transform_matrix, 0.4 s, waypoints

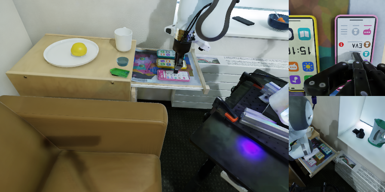R 441 48 3, -2 1 -100, -66 75 2, 0. Camera 99 624 490, 47 -51 -72, -69 -72 6
matrix: -0.750 -0.661 -0.024 0.441 -0.661 0.750 0.007 0.048 0.014 0.021 -1.000 0.003; gripper: 0.000

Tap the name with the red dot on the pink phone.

matrix: -0.740 -0.672 -0.018 0.436 -0.673 0.740 0.008 0.044 0.008 0.018 -1.000 0.016
